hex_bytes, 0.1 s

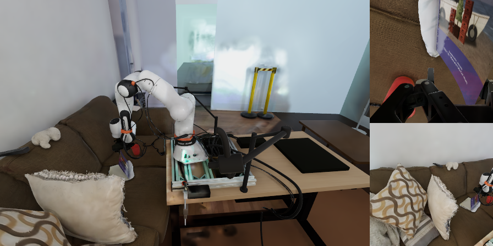R -507 852 1226, -4 97 25, -94 4 -33, 54. Camera 992, 0 43 90, 100 0 0

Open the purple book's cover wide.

81978A7F579C83A81399A
